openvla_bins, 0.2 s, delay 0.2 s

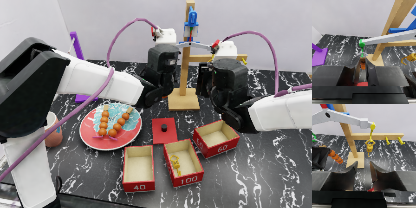R 167 -77 640, 2 -57 82, 100 0 -3, 42. L 26 -119 670, 5 -56 83, 100 1 -6, 15. Camera 552, -2 -73 -68

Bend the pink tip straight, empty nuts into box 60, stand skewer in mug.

128 128 128 128 128 128 120 126 123 121 127 128 128 0
